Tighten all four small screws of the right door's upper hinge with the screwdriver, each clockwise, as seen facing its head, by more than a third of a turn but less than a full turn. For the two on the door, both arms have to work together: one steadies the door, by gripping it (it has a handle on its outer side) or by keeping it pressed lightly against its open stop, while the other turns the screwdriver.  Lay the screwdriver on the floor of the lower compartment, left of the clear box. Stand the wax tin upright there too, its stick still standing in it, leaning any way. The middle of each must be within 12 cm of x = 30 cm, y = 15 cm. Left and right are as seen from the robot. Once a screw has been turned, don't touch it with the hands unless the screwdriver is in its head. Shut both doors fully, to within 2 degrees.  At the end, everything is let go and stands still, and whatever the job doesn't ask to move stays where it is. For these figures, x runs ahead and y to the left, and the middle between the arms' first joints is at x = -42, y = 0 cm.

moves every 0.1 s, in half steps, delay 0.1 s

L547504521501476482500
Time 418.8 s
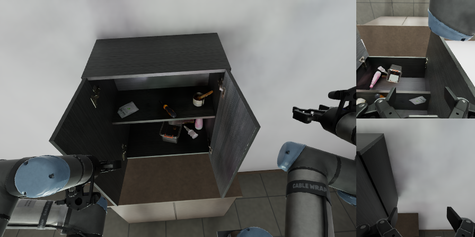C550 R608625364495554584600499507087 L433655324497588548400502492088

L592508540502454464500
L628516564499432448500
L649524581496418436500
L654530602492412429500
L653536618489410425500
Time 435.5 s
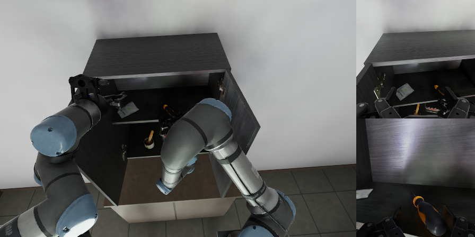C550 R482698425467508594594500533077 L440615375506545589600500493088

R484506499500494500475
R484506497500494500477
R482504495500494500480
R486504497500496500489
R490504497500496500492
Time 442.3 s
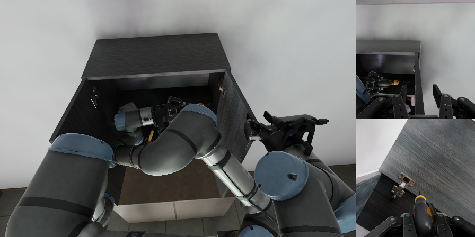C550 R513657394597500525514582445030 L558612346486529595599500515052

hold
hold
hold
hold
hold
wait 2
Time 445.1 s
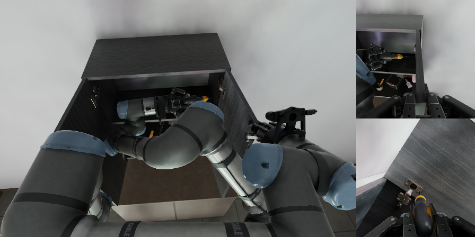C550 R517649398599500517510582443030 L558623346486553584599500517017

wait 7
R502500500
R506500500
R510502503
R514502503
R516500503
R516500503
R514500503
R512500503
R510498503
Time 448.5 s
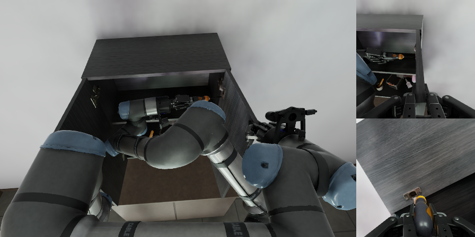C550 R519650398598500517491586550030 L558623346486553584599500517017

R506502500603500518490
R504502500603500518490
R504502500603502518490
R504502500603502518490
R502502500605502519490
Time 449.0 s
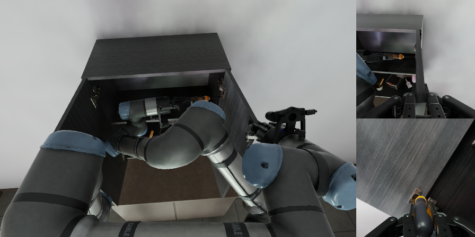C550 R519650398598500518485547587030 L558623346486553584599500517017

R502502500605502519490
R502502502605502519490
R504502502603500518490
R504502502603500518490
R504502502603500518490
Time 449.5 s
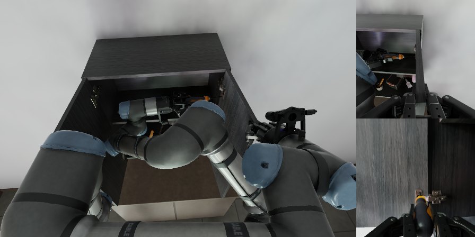C550 R519650398599500517483493598030 L558623346486553584599500517017

R506502502603500518490
R506502502603500518490
R506502502603500518490
R506502502603502518490
R506500502603502516490
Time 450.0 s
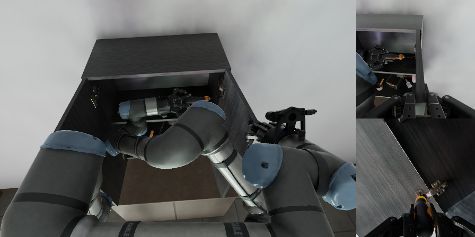C550 R519650398598500517486442580030 L558623346486553584599500517017

R506500502605502519490
R504500502579502513490
R506500502554500509490
R506500502530500504490
R506500502516500503490
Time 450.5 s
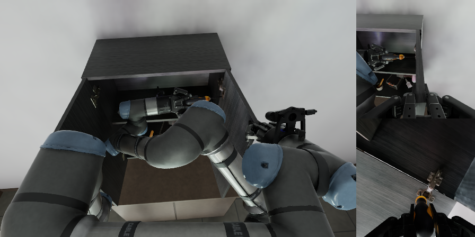C550 R519650398599500517492412546030 L558623346486553584599500517017

R506500502508500500490
R506500502
R506500502
R504500500
R504500500
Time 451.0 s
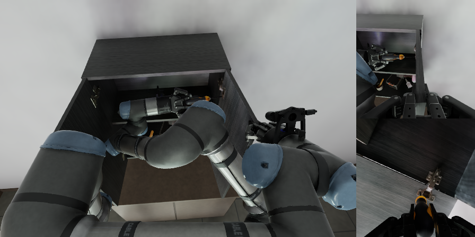C550 R520650399598500517493409542030 L558623346486553584599500517017

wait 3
R496500500
R490500499
R488500501452502491490
R488502505405502484490
R489500513361502475490
R493500522333504472490
R494498534320504469490
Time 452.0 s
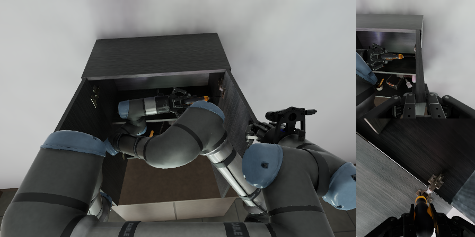C550 R518650399599500517488427568030 L558623346486553584599500517017

R497496546312504468490
R496494560304504468490
R496492572298504467490
R495490574292504467490
R495490574286506467490
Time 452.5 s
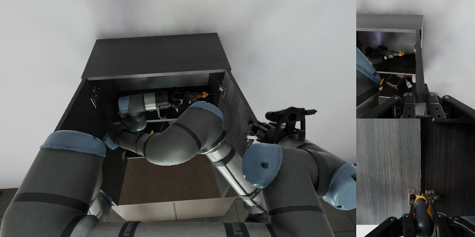C550 R517649405599499515485508599030 L558623346486553584599500517017

R498492564280506466490
R503492556274506466490
R507494547268506466490
R510496539262506465490
R512498531266506467490
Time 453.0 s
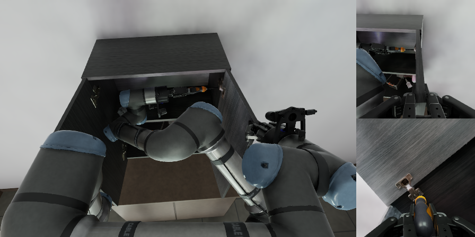C550 R517648413599499514494583555030 L558623346486553584599500517017

R513498523272508468490
R511500519301506472490
R511500515329506475490
R507500510371504482490
R506500506413504489490
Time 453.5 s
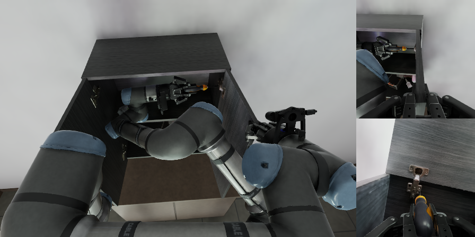C550 R518648415599498513506595470030 L558623346486553584599500517017

R504500504450502493490
R502500502476502497490
R502502502488500497490
hold
hold
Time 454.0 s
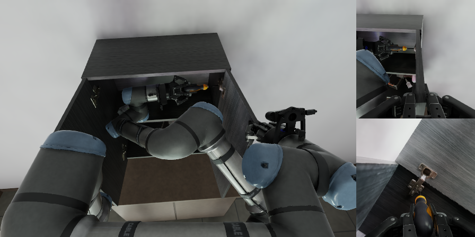C550 R519648416599497512509582444030 L558623346486553584599500517017

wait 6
R502498502
R504498502
R504498502
R504498502
R504498502
R504498502
R504498502
R504498500
R504498500528500504490
R504498500554500507490
R504498500575498511490
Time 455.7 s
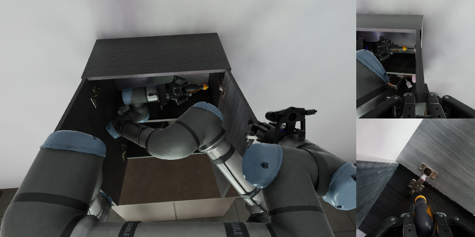C550 R519648416599497512510583445030 L558623346486553584599500517017

R502498498591498512490
R502500498599498514490
R502500498603498514490
R502500498605498515490
R502500498607498515490
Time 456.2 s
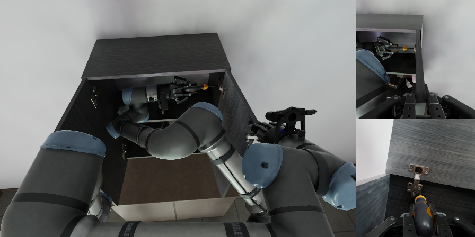C550 R519648416599497512505599486030 L558623346486553584599500517017

R504500498607498515490
R504500498607498515490
R504502498607498515490
R504502498607498515490
R504502498607498515490
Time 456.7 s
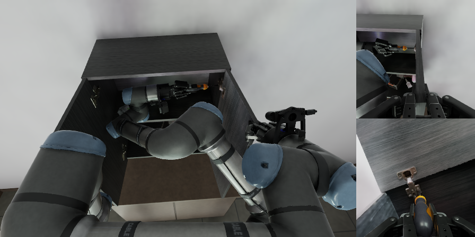C550 R519648416599497512498592539030 L558623346486553584599500517017

R504502498607498513490
R504502498607498513490
R502502498607498513490
R502502500607498513490
R500502500607498515490
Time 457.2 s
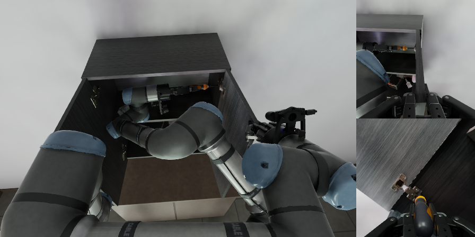C550 R519648416599497512492557582030 L558623346486553584599500517017

R500502500607498515490
R502502500607498515490
R502500500607498515490
R502500500607498513490
R504500500607498513490
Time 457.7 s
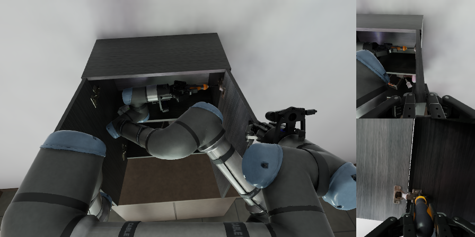C550 R519649416599497512488506599030 L558623346486553584599500517017

R504500500607498513490
R504500500605498513490
R504500500605498515490
R504500502605498515490
R504502502607498515490
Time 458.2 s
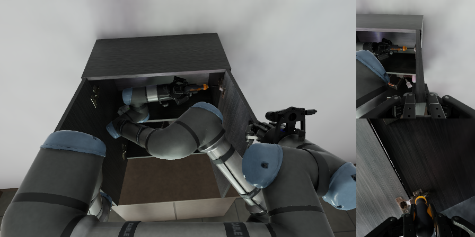C550 R519649416599497512488452587030 L558623346486553584599500517017

R504502502607498515490
R502500502607498513490
R502500500581498511490
R502500500556498507490
R504500500534498504490
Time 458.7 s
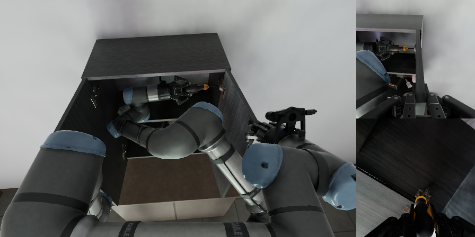C550 R519649417599497512491415552030 L558623346486553584599500517017

R506500500518500503490
R506500500510500501490
R508498498506500502490
R508498498
R508498498
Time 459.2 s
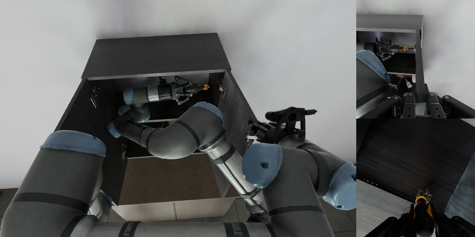C550 R520649417599497512492410543030 L558623346486553584599500517017

R506498498
R506496498
R504496498
R502496498
R494496498
R486496497
R477496491456498493490
R469496486409494486490
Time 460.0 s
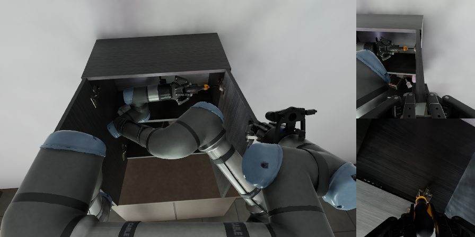C550 R520649417599498512493410544030 L558623346486553584599500517017

R467494480365490478490
R470490474337490472490
R478480473324492467490
R484474471318494465490
R490466471312496460490
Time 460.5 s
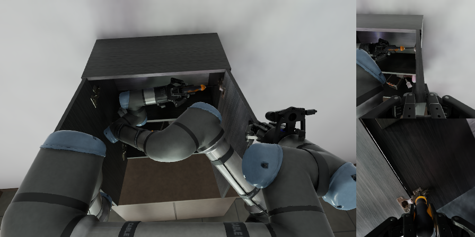C550 R516648414598496518482458589030 L558623346486553584599500517017

R496460472308500458490
R500458474304502458490
R503458478300506456490
R511464487294510455490
R516468493290514455490
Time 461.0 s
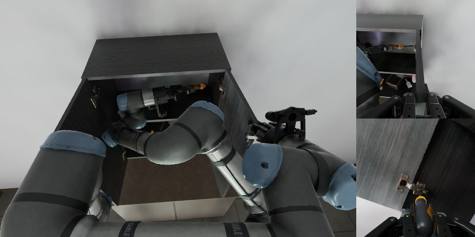C550 R515644411598495521483547587030 L558623346486553584599500517017

R524474499284518455490
R528478506278524456490
R527484510284526459490
R523486513292528463490
R517492513322524469490
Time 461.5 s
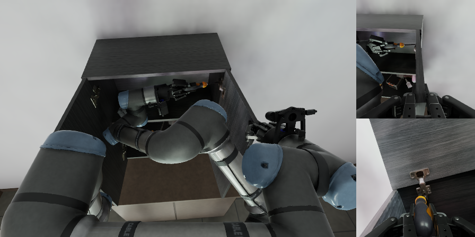C550 R517641411598495519502599517030 L558623346486553584599500517017

R513496513349522477490
R509496511391516483490
R506498506433510490490
R502498504464506496490
R502498502484502499490
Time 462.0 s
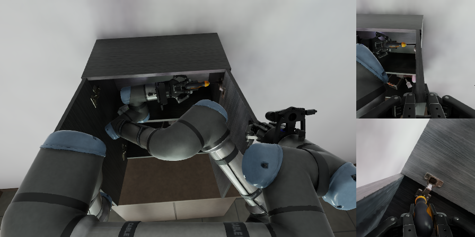C550 R519640412599494513512585449030 L558623346486553584599500517017

R502498500494502500490
hold
hold
hold
hold
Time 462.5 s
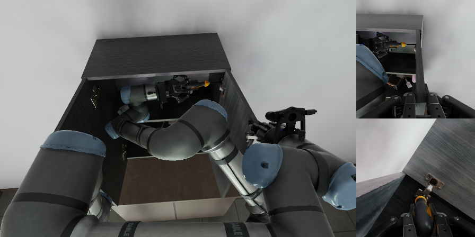C550 R519640412599494512512582444030 L558623346486553584599500517017

R504498500
R504498500
R504498500
R504498500
R504498500
R504498500
R504498500
R504500500528498504490
R504500500552498507490
R504500500575496511490
R504500498591494512490
R502500498599494514490
R502500498603494514490
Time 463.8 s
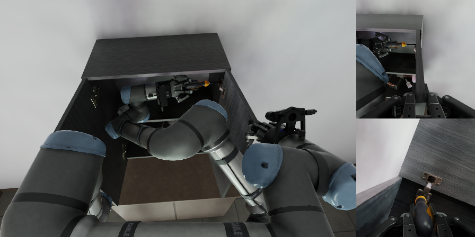C550 R519640412599494512510594468030 L558623346486553584599500517017

R502500498605494515490
R500500498607494515490
R500502498607494515490
R500502498607494515490
R500502498607494515490
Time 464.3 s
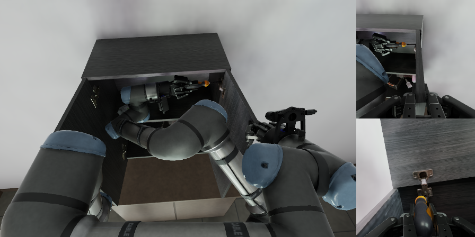C550 R519640412599494512503598521030 L558623346486553584599500517017

R500502498607494515490
R500502498607494513490
R500502498607494513490
R500502498607494513490
R500502500605494513490
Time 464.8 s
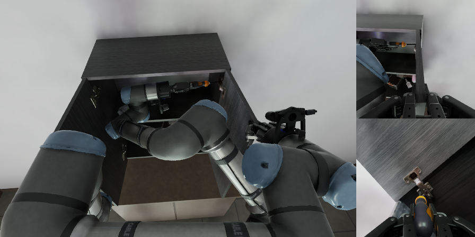C550 R519641412599494512496572569030 L558623346486553584599500517017

R502502500605494513490
R502502500605494515490
R504502500605494515490
R504502500607494515490
R504502502607494515490
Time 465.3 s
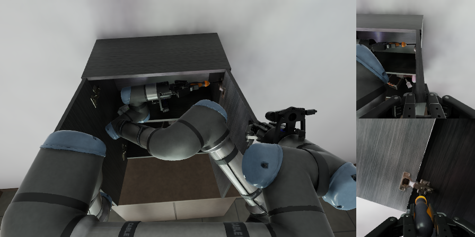C550 R519641412599494512490526596030 L558623346486553584599500517017

R504502502607494515490
R504500502607494515490
R504500502607494515490
R504500502607494515490
R504500502607494513490
